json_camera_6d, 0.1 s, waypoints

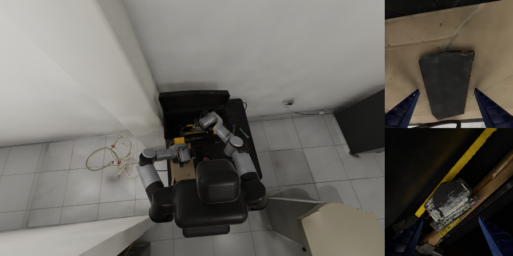R 63 -12 1357, -14 10 99, 76 65 4, 86. L -98 263 1350, -11 35 93, 4 94 -35, 85. Camera 1369, -2 -35 -94
{"right": {"position": [0.063, -0.012, 1.357], "rotation": [0.636, -0.754, 0.166, 0.759, 0.650, 0.045], "gripper": 0.086}, "left": {"position": [-0.098, 0.263, 1.350], "rotation": [0.993, 0.002, 0.117, 0.040, 0.936, -0.349], "gripper": 0.085}}

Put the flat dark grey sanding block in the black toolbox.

{"right": {"position": [0.064, -0.012, 1.357], "rotation": [0.644, -0.747, 0.165, 0.754, 0.657, 0.033], "gripper": 0.087}, "left": {"position": [-0.098, 0.262, 1.348], "rotation": [0.993, 0.002, 0.119, 0.040, 0.936, -0.349], "gripper": 0.082}}
